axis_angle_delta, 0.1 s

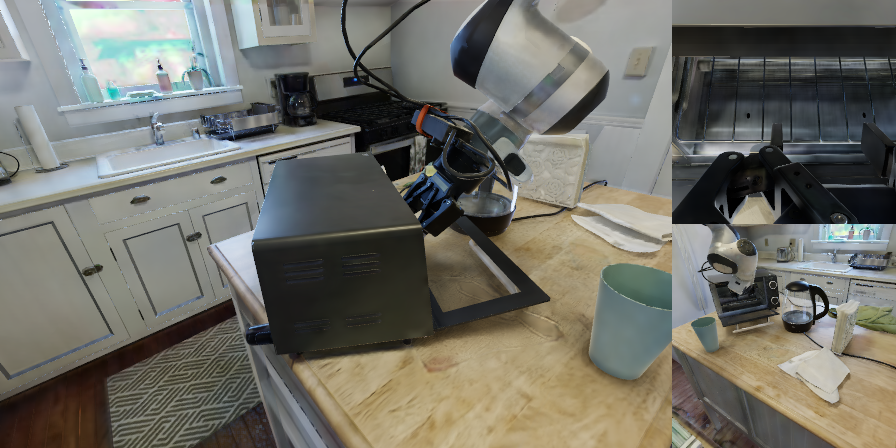R 639 90 116, 37 56 -75, 83 -56 0, 61. Camera 311 465 389, 72 -52 -45, -62 -78 -8

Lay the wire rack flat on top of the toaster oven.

position: 1.4 1.6 -2.0; rotation: 0.60 -0.74 -0.31 0.9; gripper: 6.1
